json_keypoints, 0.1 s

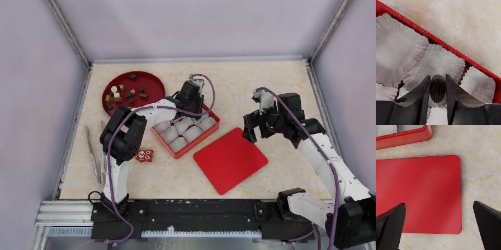R 265 -197 167, 53 46 -71, 54 -83 -14, 88. L 415 2 43, 54 -38 -75, -35 -91 21, 20. Camera -158 16 959, 49 3 -87, 1 -100 -3
{"right": {"points": [201.5, -253.0, 251.9, 236.5, -152.3, 174.8, 294.4, -242.2, 159.3]}, "left": {"points": [350.1, 47.7, 133.8, 407.5, -16.3, 47.6, 421.6, 20.5, 39.1]}}

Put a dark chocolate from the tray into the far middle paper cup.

{"right": {"points": [201.6, -253.1, 252.0, 236.2, -151.9, 175.0, 294.6, -242.5, 159.2]}, "left": {"points": [353.7, 46.2, 124.3, 412.7, -15.8, 38.4, 424.9, 15.7, 31.0]}}
